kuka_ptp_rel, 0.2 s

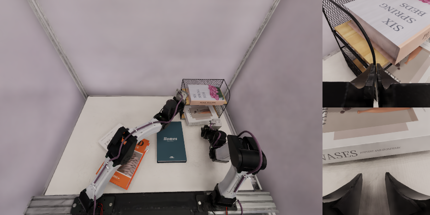R joints -8 107 25 68 -10 0, 419 -335 40, 97 4 -23, 3 -100 -3, 35. L joints -45 140 115 25 -5 -1, 521 -182 192, 77 -64 -4, -64 -77 0, 4. Camera -68 1 836, 64 -4 -77, -2 -100 3

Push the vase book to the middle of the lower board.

R: PTP_REL {A1 -0.01, A2 0.07, A3 -0.01, A4 0.16, A5 -0.08, A6 -0.05}
R: GRIP(36.2)
L: GRIP(0.0)
